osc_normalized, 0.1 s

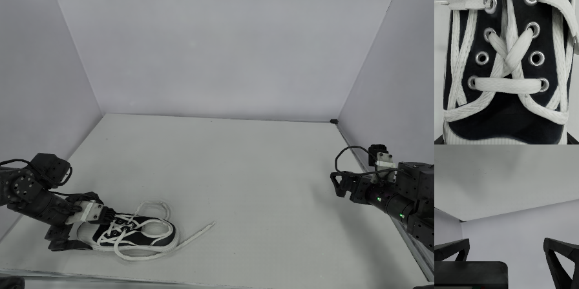R 307 -361 134, 88 12 -46, -2 98 21, 93. L 188 320 55, 12 -39 -91, -99 1 -14, 85. Camera -89 3 594, 75 1 -66, 2 -100 1

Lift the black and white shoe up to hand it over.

[0.000, 0.000, 0.000, 0.000, 0.000, 0.000, -1.00, 0.050, -0.050, 0.037, 0.029, -0.100, 0.010, 0.05]
